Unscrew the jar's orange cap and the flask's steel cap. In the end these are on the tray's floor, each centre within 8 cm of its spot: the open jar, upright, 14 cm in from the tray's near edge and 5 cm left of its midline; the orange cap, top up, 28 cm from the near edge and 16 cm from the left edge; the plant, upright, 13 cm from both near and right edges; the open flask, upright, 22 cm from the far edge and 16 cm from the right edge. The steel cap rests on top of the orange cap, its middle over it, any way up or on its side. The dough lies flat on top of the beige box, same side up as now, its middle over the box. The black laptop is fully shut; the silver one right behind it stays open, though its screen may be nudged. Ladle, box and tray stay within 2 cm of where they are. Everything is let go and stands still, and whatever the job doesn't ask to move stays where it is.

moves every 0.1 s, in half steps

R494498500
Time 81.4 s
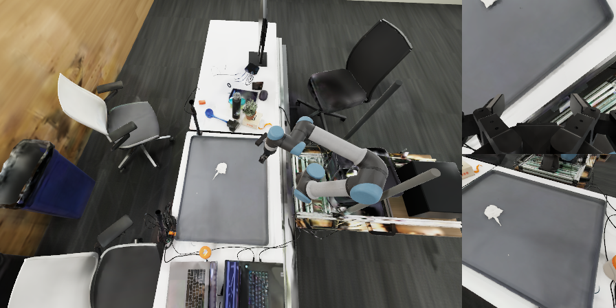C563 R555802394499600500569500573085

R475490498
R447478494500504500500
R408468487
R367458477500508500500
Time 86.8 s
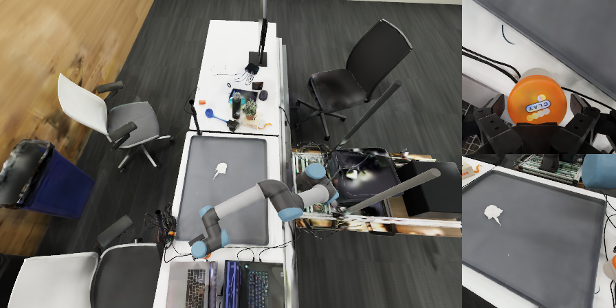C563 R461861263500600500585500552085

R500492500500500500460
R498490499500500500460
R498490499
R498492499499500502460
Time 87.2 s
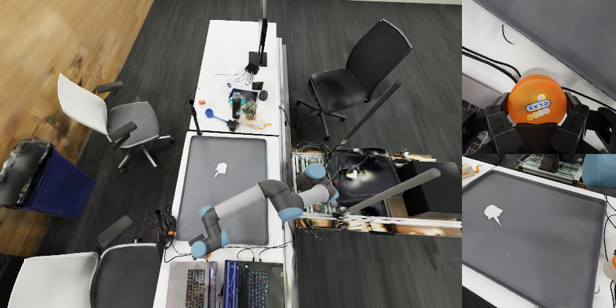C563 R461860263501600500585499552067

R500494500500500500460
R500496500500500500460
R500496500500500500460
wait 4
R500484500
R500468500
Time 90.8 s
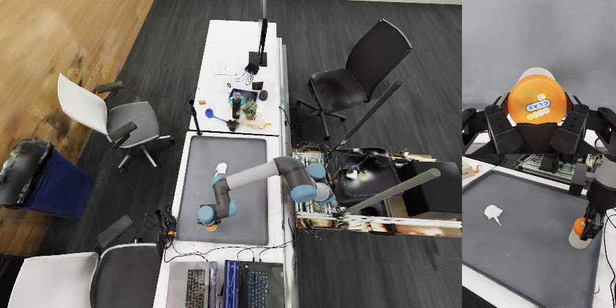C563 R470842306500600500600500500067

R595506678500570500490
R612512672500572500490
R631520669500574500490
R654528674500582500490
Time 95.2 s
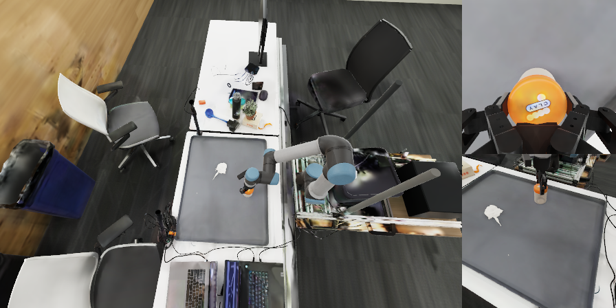C563 R529860362499600500577500563067

R503510497501298498490
R505508498501296498490
R505508498501336498490
R505508498501378498490
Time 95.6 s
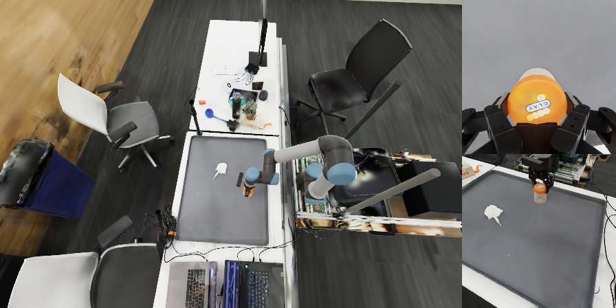C563 R529860362499600500518500598067

R505506498501418498490
R505506498499454497490
R500500500500500500490
R500500500500500500490
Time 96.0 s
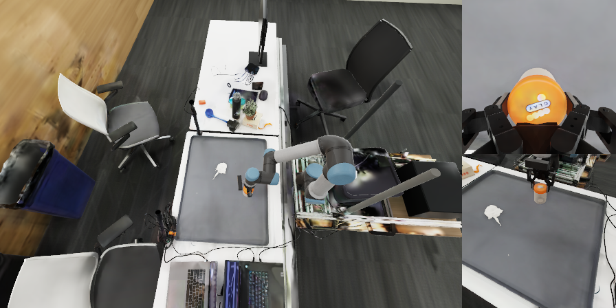C563 R529860362499600500494500600067

R500498500
R502496501
hold
hold
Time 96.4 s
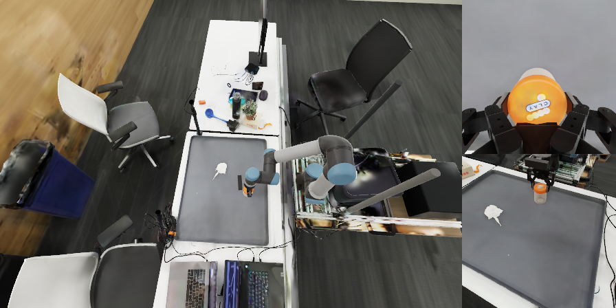C563 R529860362498600500496500600067

hold
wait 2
R501490498
R500478500500500496490
R497452497
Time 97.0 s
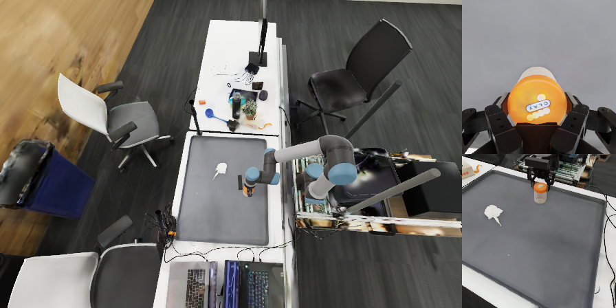C563 R529859362499600500495500600067

R494430493499502497490
R484416481501508498490
R474408468500514500490
R469416464500516500490
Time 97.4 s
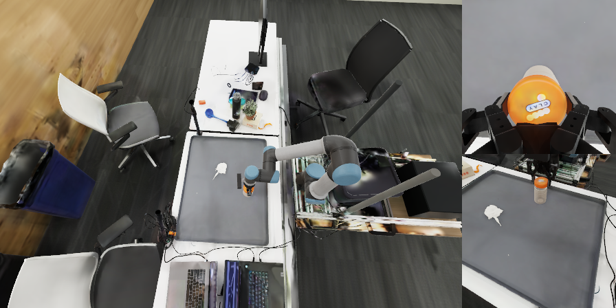C563 R528850360501600500498500600067

R470428462500516500490
R477450471499512502490
R484468481499508502490
R490482487
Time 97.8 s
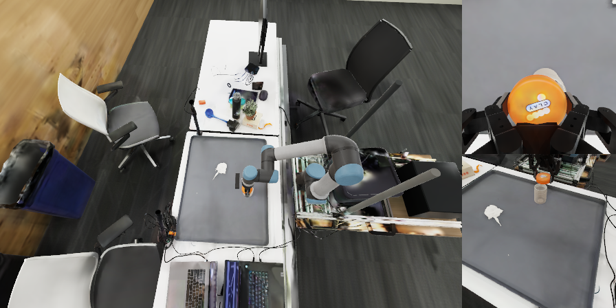C563 R525843357501600500504500600067

R493490491
R494494493
R496494494
R498496495
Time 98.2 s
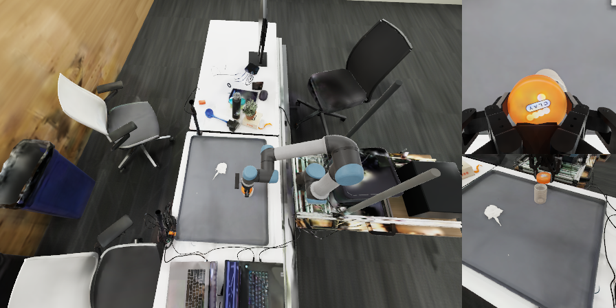C563 R525842356500600500505500600067

R497498497
hold
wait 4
R491506494501502498490
R467516476501508498490
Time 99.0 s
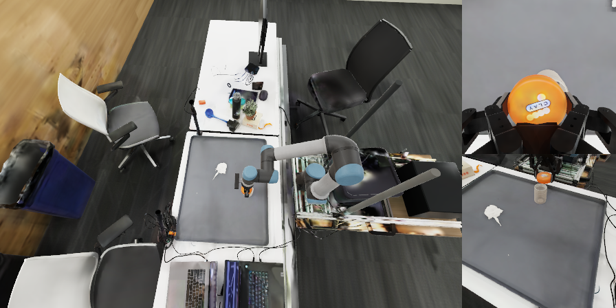C563 R524842356500600500505500600067

R431536446501518498490
R393560412500528500490
R363590374500538500490
R350618343500544500490
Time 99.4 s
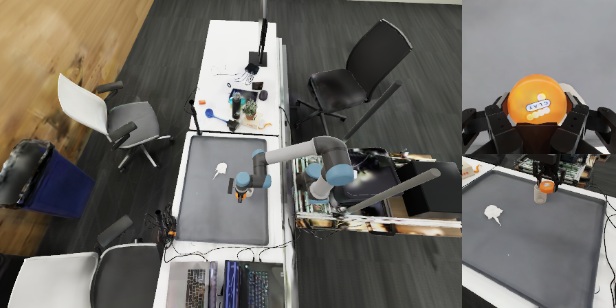C563 R513848346500600500515500599067

R381602368500536500490
R388618354500536500490
R404626352500536500490
R417628352500534500490
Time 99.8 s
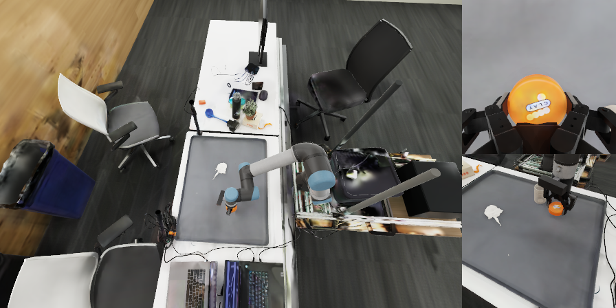C563 R498861329500600500530500595067

R436612375500528500490
R458580412500520500490
R477552445500512500490
R488528471
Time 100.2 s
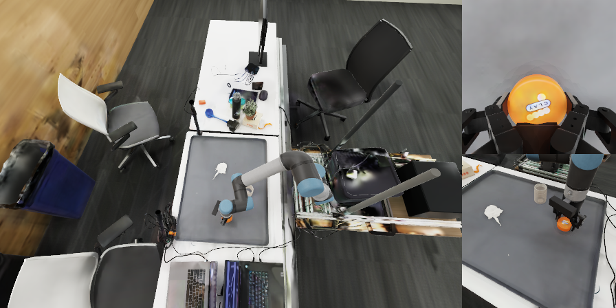C563 R492872317500600500539500592067

R494516487
R498508495
R499506497
R501504498
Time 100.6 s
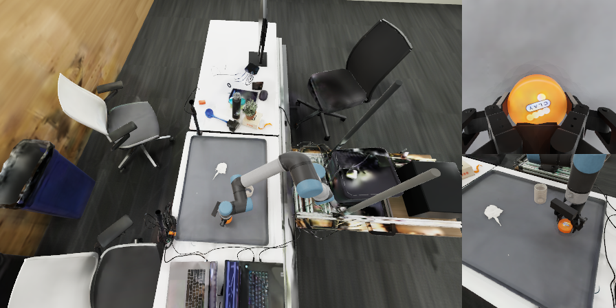C563 R492873316500600500540500592067

hold
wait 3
R500508500
R502516501
R502520501
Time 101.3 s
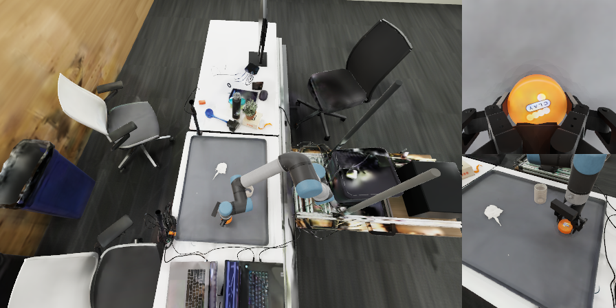C563 R492874316500600500540500592067

R502524501
R502518501500500500518
R502514501500500500518
R502508501500500500518
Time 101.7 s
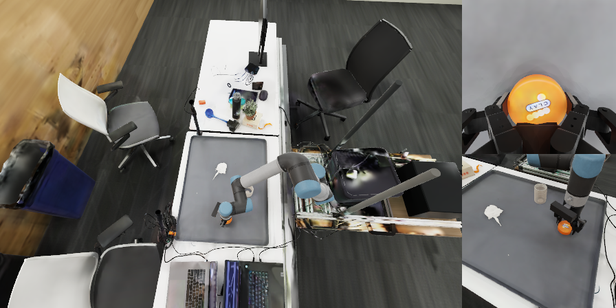C563 R491876315500600500540500592067

R502506501500500500518
R502504501501500498517
hold
hold
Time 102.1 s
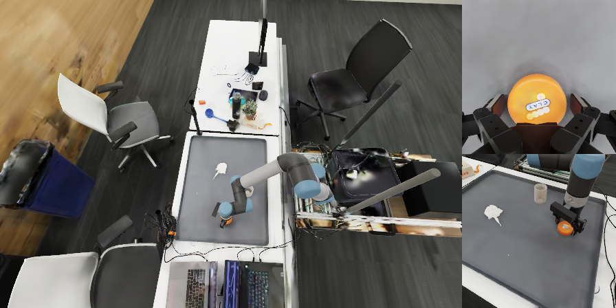C563 R492877316500600500540500592085

hold
hold
hold
hold
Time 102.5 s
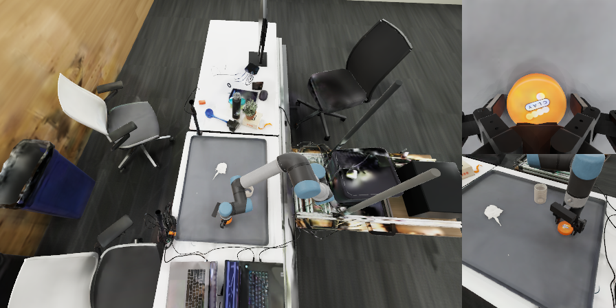C563 R492877316501600500540500592085

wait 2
R499484502
R499470502
R503442510499502502500
R503418519499506502500
R504414527499510502500
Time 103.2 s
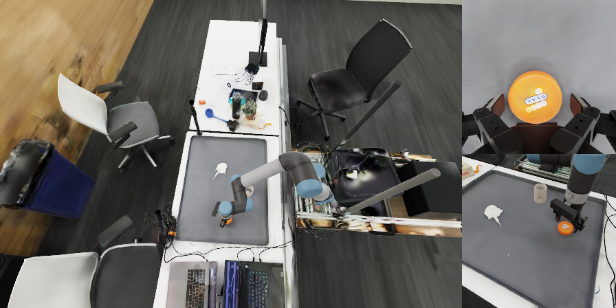C563 R492872316501600500541500591085

R506416535499512502500
R505438530499510502500
R504456523499508502500
R502474516
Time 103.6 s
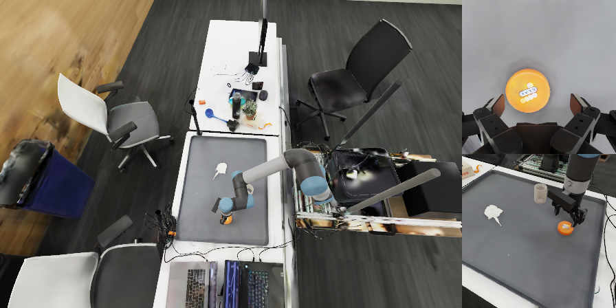C563 R493865319501600500544500590085

R501484509
R500490506
R500492504
R500494504
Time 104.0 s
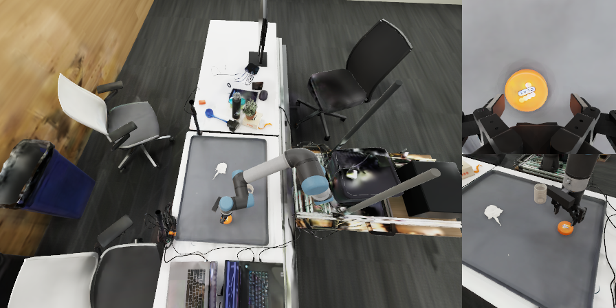C563 R493863320500600500545500589085

R501496503
hold
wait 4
R493502506502500501500
R480506529502504505500
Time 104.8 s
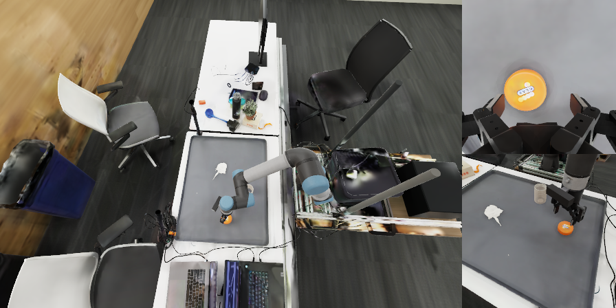C563 R493863321500600500546500589085

R461512564504508510500
R437518608509514516500
R420526657513520522500
R406530708519526529500
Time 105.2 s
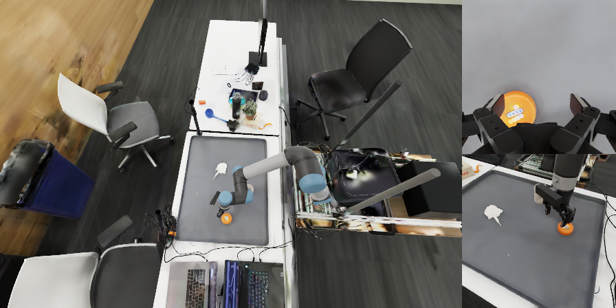C563 R486864332493600503550501587085

R401532758523532533500
R424528711520526525500
R431526746523530529500
R443522781529534531500
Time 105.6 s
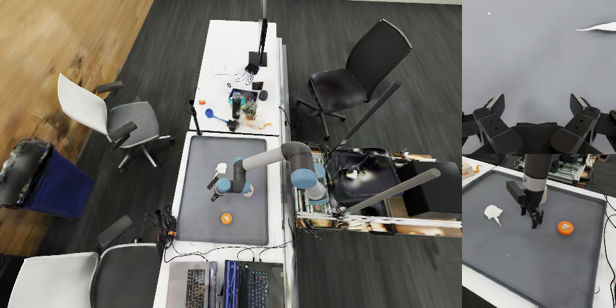C563 R476866360481597513560501580085

R460518729523528524500
R474514774530536527500
R489512705522528520500
R504508754528534522500
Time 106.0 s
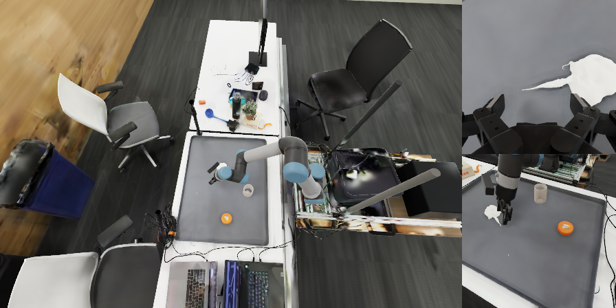C563 R471867390473593526570500571085

R528502800535542525500
R529502749529536520500
R559494787536544523500
R553496711526532515500
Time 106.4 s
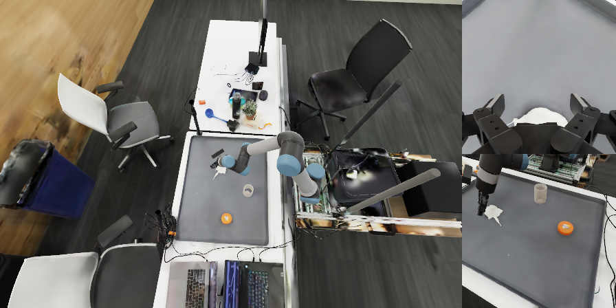C563 R474867422470585542581500559085

R582490746532540517500
R617484773538548517500
R603488722531540515500
R636480742535546514500
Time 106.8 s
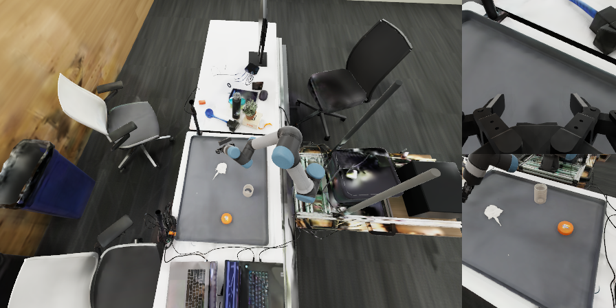C563 R485864452472576558590499544085

R607486674527534509500
R637480691530540510500
R665476696533546509500
R639480657527538507500
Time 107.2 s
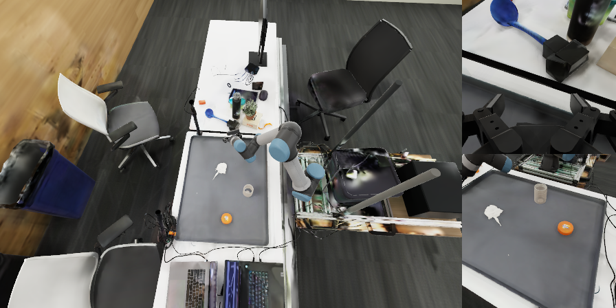C563 R500861475479567572596499528085

R661476657530542506500
R672474647530542506500
R679474639531542504500
R675474622529540503500
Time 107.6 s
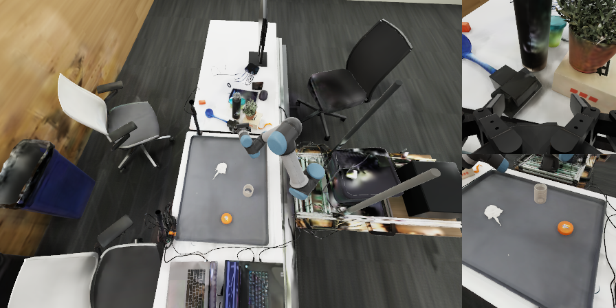C563 R520857493491556582599500511085

R654480599523536503500
R619486569517526500500
R578494542511518500500
R547500523506510500500
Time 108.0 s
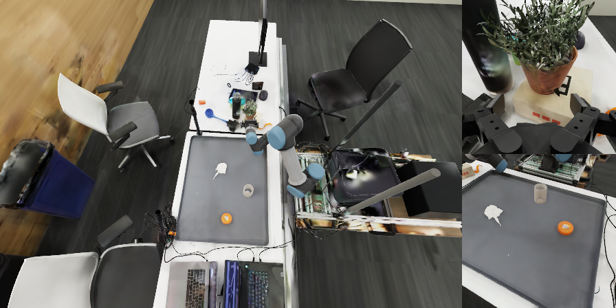C563 R535854503500549587600500499085

R523504512503506499500
R513506505
R506506502
R504508501
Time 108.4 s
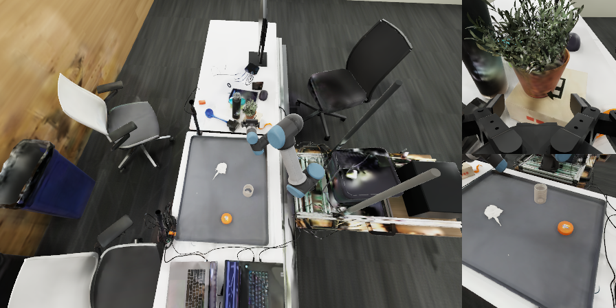C563 R537854504502548588600500498085

R502508501
R502506501
hold
hold
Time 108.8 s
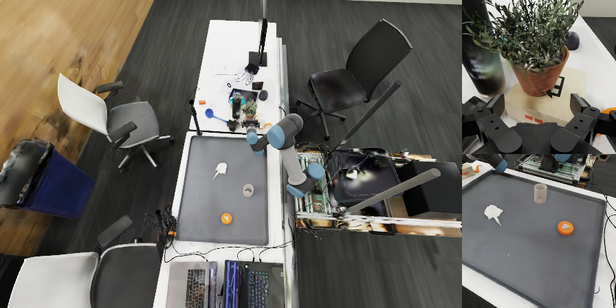C563 R537855504503549587600500497085

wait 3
R498500510
R501502520
R501506530
R502510538
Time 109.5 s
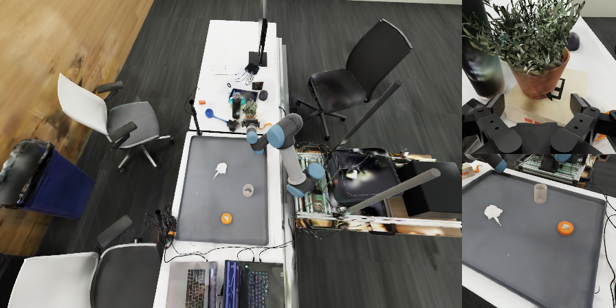C563 R538855506503549587600500497085

R501510541
R502510544
R502508544
R501506546
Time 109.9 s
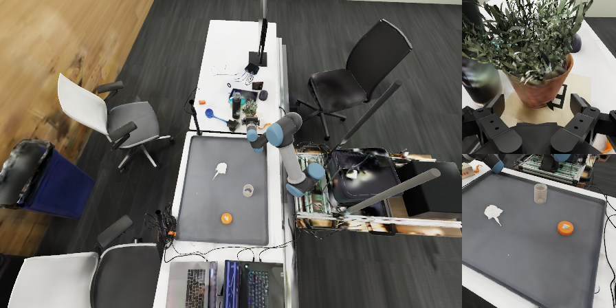C563 R538856511503549587600500497085

R501504546
R499504545
R500504543
R500504539
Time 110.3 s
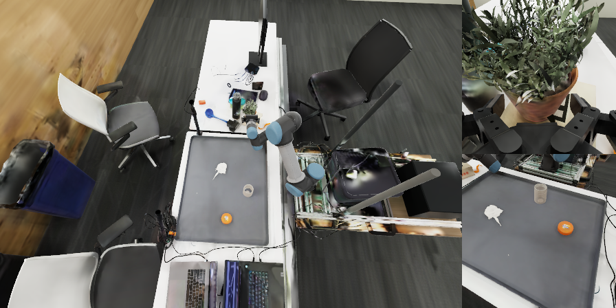C563 R538857517503548588600500497085

R500502532
R500502528
R499502519
R499502513
